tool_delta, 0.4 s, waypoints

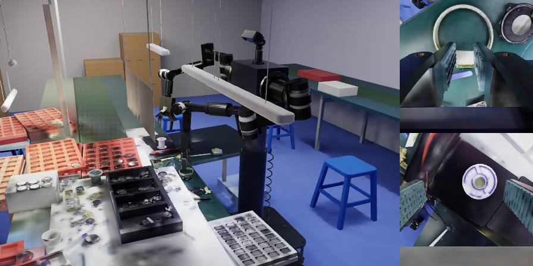R -226 754 2148, -12 98 -19, -85 0 53, 82. L -86 844 1793, -6 100 3, -13 2 -99, 20. Camera 896, 0 34 94, 100 0 0

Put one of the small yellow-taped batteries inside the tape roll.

R500500500500500500502 L502495532500500500514
